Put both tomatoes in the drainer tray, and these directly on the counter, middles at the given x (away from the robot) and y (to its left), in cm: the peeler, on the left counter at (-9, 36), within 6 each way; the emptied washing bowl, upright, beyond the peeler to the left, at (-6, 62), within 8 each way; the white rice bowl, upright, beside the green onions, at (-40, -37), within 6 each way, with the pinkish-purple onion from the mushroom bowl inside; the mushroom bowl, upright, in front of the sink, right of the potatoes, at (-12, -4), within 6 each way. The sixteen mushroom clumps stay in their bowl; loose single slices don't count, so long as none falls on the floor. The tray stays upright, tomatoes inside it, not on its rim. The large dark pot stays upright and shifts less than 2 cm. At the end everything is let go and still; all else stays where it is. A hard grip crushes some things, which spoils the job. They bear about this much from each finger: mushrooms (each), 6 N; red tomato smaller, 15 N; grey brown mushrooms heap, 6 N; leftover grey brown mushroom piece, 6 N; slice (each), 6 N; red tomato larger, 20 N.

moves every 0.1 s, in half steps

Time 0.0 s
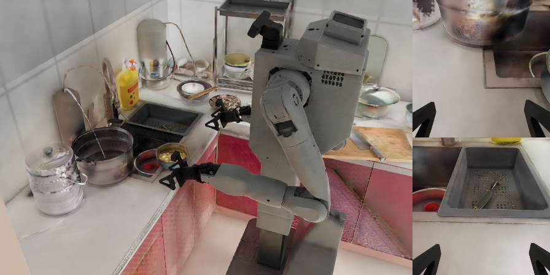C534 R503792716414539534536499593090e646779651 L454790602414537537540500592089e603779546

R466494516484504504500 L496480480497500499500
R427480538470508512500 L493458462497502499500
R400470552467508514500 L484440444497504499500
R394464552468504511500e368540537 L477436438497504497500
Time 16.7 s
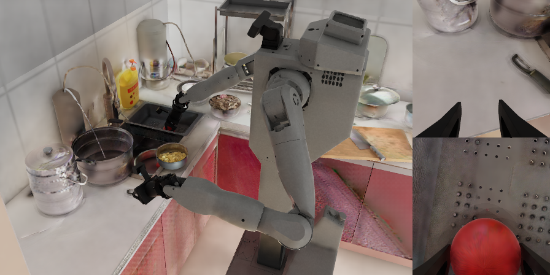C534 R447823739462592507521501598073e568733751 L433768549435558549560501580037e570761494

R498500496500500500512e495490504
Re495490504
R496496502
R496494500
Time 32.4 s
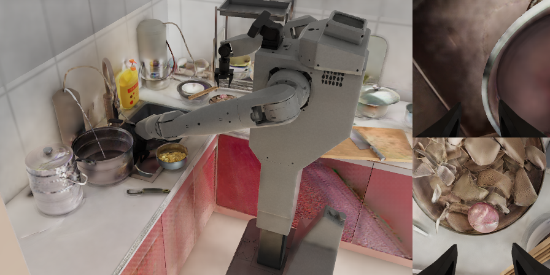C534 R525775774500600494401501512055e629692768 L413830674478598497579520558037e472728592

R500532496499498498500 L512526514506510493500
R502550495 L507540512503510497500e525536518
R501558493501498497500 L499548507502504499500e534548525
R500556494 L504558498
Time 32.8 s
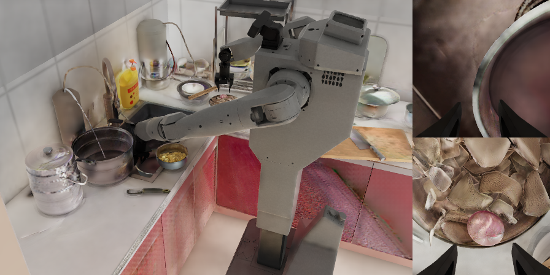C534 R526783774501600495401502510055e628694768 L413835676480598501582516555037e475732595

R498548494 L504558494
R496534500 L495538498
R498524501501500502500e497516499 L490520502e529532518
R498514501501500502495e503514497 L488506503501500502462e522528506
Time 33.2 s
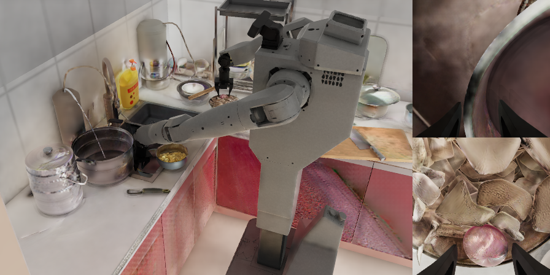C534 R525788774501600495401501510054e626695768 L412841677480598501582516555030e479737600

R503514501500500500495 L493508492500500500462
R510518498499500498495 L504514488497500499477
R508512499499500498495 L506512493500500500490
R499502498500500500495 L504512490498500501492
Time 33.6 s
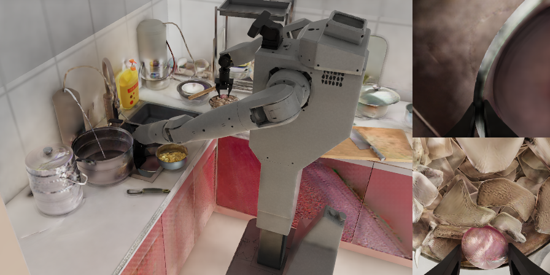C534 R526789774501600495401501510045e626696768 L411841677481598502582515555009e480738600

R497502499500502500495 L502512488498500501492
R498502501500502500495 L503512490498500501492
R499502498498500501495 L503512492
R499502498500500500495 L505510491
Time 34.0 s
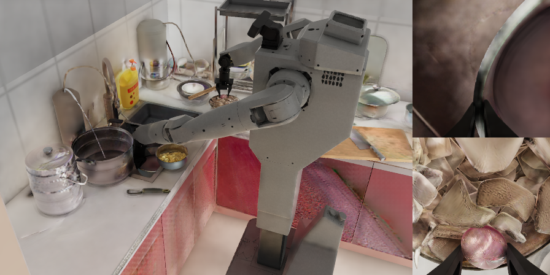C534 R526789774501600495401501510043e626696768 L411841677481598502582515555009e480738600

R500502500500500500495 L505510491
R500500500500500500508 L503510490
L503510492
L503510492
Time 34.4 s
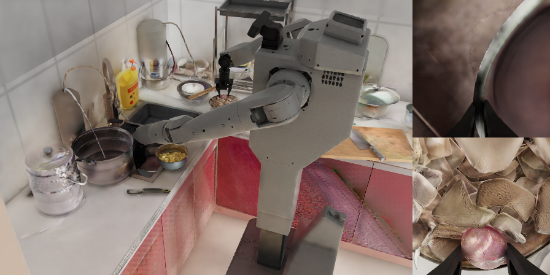C534 R526789774501600495401501510043e626696768 L411841677481598502582515555009e480737599

L503510492
L504510494
L504510494
L506510493
R500484500 L495488487496502502492
R500468500 L484464483497500503492
R493458505499500503500 L479450487496498506492
R485456506 L475438493497498508492
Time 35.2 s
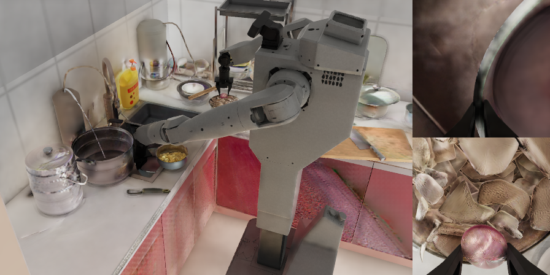C534 R525786773501600494401502510043e626696768 L412838674479598499582518555009e477735595

R469456515502498504500 L473422513499498513492
R459460517502494504500 L479418524502498514492
R447462524502492504500 L483418526502498516493
R438462528502492504500 L485418528501498519493
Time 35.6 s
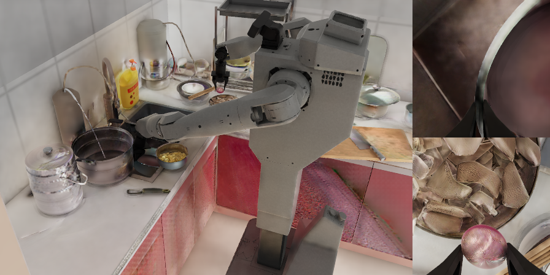C534 R519779777500600495400500507043e622696769 L409826676468595496578529555006e472729592

R429464533500492506500 L482414525500498522494
R425466539500490506500 L478406524498498522495
R429474542502490506500 L479394524500498522495
R429478538502492506500 L478380524501500523495
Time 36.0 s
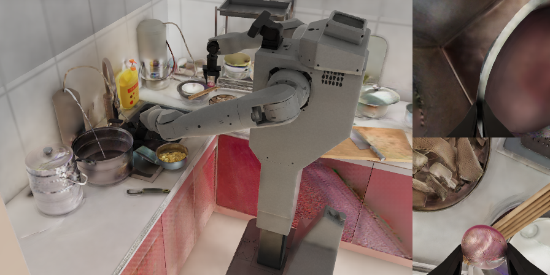C534 R506774785496600495400496500043e612698770 L407811678454588492572542555005e469724588

R434486534502492504500e444524499 L480366519504502520495
R437490532500492504500e443526497 L483360511507502517495
R443506530499492503500 L491358504511502511496
R456528529497492499500 L493362494514504507495
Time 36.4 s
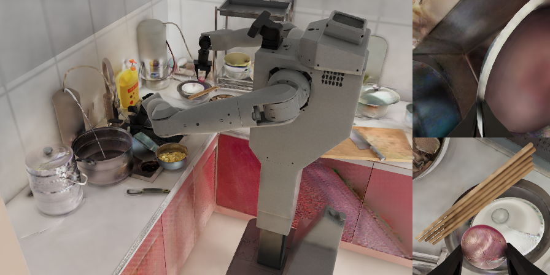C534 R493771792493600495400492495043e601701769 L407789680446584496569547554005e464715581

R458534524497494499500 L505370485516504498495
R455532523498496501500 L515376479520506492496e470414421
R459540521499496503500 L521380472524506486496e474412411
R464550519496496502500 L524380469527506482496
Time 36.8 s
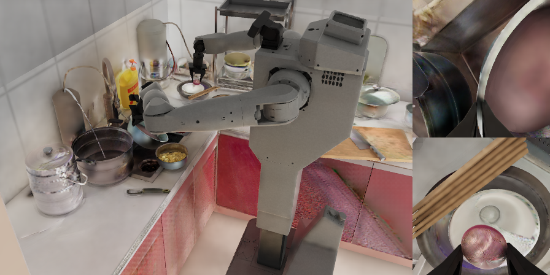C534 R486778798492599493401492492043e591705768 L413771675455589509576533556005e460702566

R473560513 L526386459528504478496
R477568514 L533398450528504473495
R484566509497498499500 L539410437528502469496e507440385
R488560507 L537412427528500469496e514446382
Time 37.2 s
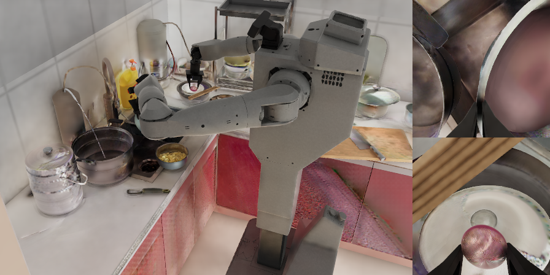C534 R482791800492599491401492491043e583710765 L423757664475593525582507557005e460694546

R493546505 L530410414527496472496
R496536506e489526489 L526414405529494471495
R497526503e494522491 L529436380528490469496e552478351
R502524504 L528448357528484469496e570488338
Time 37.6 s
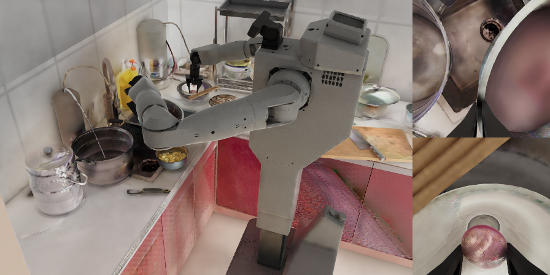C534 R482798801493599491401492491043e580715763 L428747648489592537579485560005e466690525

R502518499 L518462337525476472496e586498331
R498508501501500502500 L514466322526472474496e603502324
R498504501501500502515 L506478308524466479496e618506324
R501502502501500502515 L499488295523460482496e634508325
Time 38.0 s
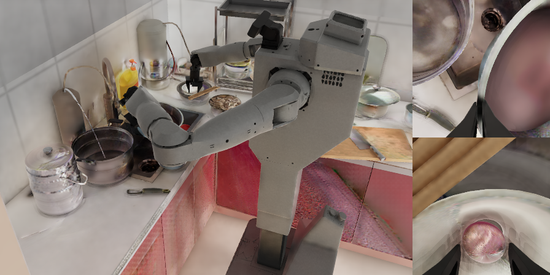C534 R482800801492599491401492491053e580716763 L429746627494590543570473566005e476690505

R498500501500500500509 L491500283520456485496e646508328
L487508272519452488496e655506335
L481514264515448489496e662502345
L476520255512446493496e666498357
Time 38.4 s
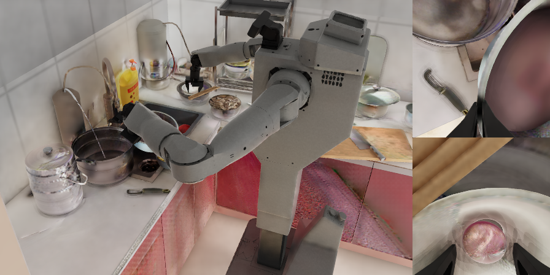C534 R482800802492599491401491491057e580716763 L428749604491588546557467575005e491691488

L474524251510446494496e667490369
L473526248509444496496e665484381
L472528250507446495496e653480399
L468528258505448496496e638476415
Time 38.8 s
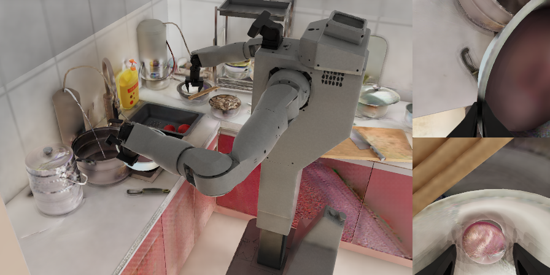C534 R481800801492599491401491491057e580716763 L425755575484588545539463584005e508691475

L462540274501452491496e607480439
L451552291495456489496e571486462
L448564331492466486496
L452562388495476487496
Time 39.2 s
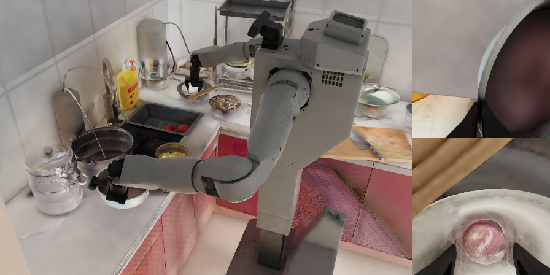C534 R481800801492599491401491491057e580716763 L418768534481592533511468594005e520689468

L451556427501480487496
L446560425499478487496
L449564422497480488496
L456564429500482489496
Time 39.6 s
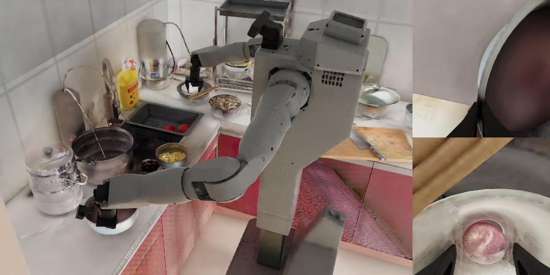C534 R482800801492599491401491491057e580716763 L410783517486595527494472596005e514692471

L469550465504490494496
L475536491506494498496
L483518505
L489514509
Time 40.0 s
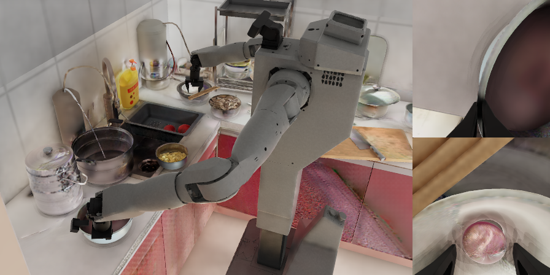C534 R482800801492599491401492491057e580716763 L406789514487595530490469595005e510695474

L495508504501500502533
L498506501499500503533
L498502501499500503526
L491492504501500502506
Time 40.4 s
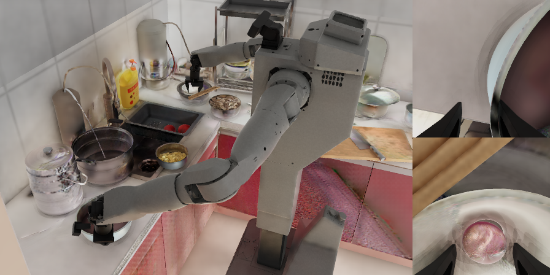C534 R482800801492599491401492491057e580716763 L408793513487595528490471595036e510695474

L490488508
L489488509
L490490506
L495494504
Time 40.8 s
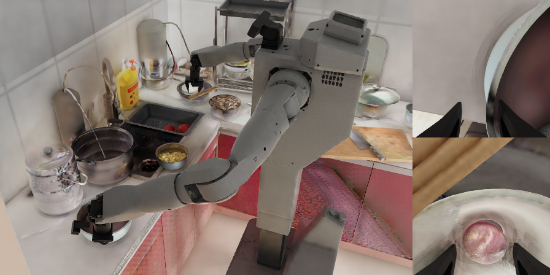C534 R482800801492599491401492491057e580716763 L407792514487595528490470595037e509695474

L497496503
hold
hold
R501468508501502502500 L499484498
R502436516500502504500 L498468496503500501500
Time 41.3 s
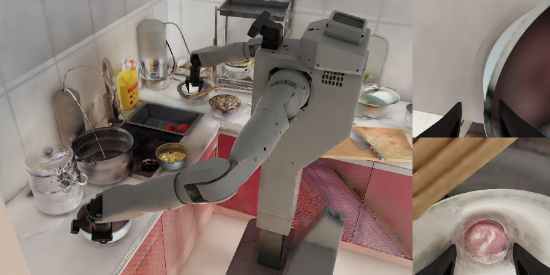C534 R482799801493599491401492491057e581715763 L406790514486595528490470595037e510695474

R505416517 L499464492
R512408523502504504500 L502468488
R525438520506494509487 L507472486
R535470516510484513487 L510470487500498500500
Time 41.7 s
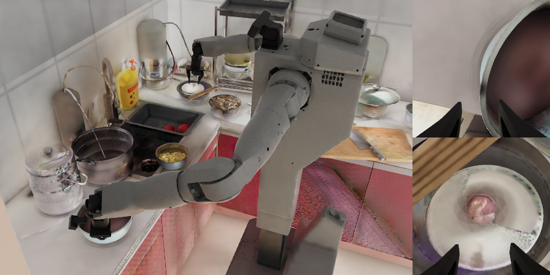C534 R483783804487599492402486488047e588709766 L406784512486595529490469595037e512693472

R548490513512480514479 L511464485
R567500516513482510487 L513460479499498503500
R566498514510484509485 L519458473500496504500
R558490515510486509493 L525458472500496506500
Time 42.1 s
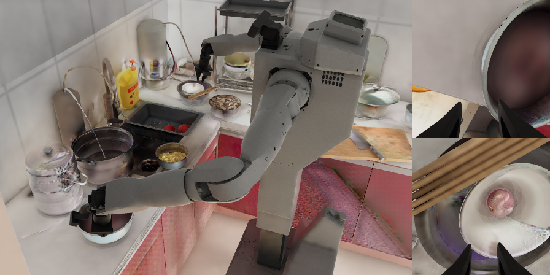C534 R492782807479598498406480474024e602705768 L409777509483594529490469595037e518690469

R541490509507488508500 L529460475500494511500
R532492504504490505500 L530462477499492513500
R522496502503494503500 L523470486501494513500
R511496495502494504500 L517478493500496511500e531474487
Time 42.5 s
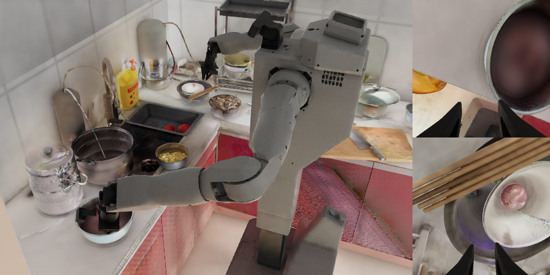C534 R498780808476597501408477468021e609703769 L413770506474592528488468594037e527687465

R505498496 L507488497500498506500e515480494
R504502498 L508500503e506486498
R502502499 L514514498
L513516495
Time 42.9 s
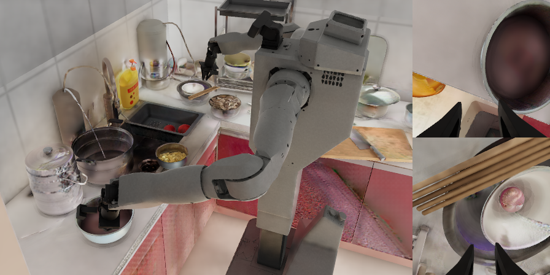C534 R498780808475597500409477467021e610702769 L414769507472592529489467594037e528685464

L505504496
hold
hold
hold
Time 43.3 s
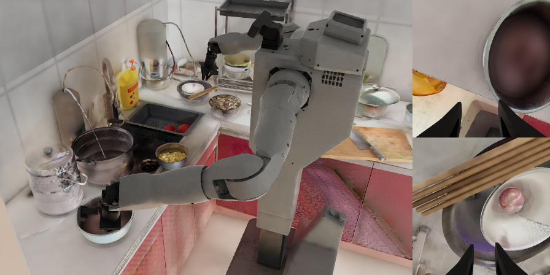C534 R498780807475597500409477467021e610703769 L414769507473592528489468594037e528685464

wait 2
R499516498503496503500
R497532497504492505500
R494548496503492503500
R490552497
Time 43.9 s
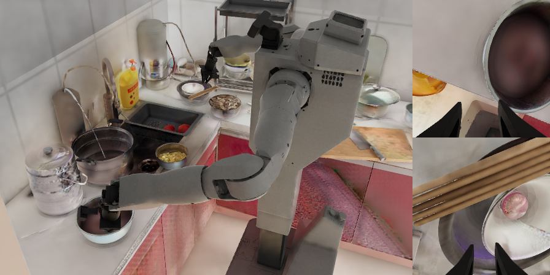C534 R498786807472596502411475462021e610704769 L414769507473592528489468594037e528685464

R487544499
R483536496
R487524501
R493518505
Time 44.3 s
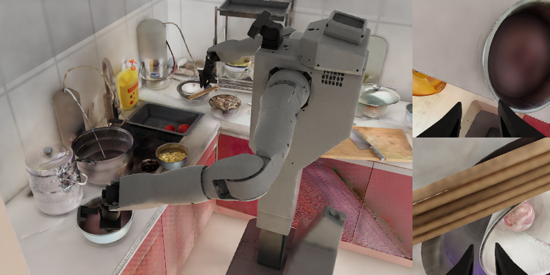C534 R495792807472596501411475461021e606707768 L414769507473592528489468594037e528685464

R497510503501500502479
R500504504501500502479
R502502504500502500492
R503502503500502500494
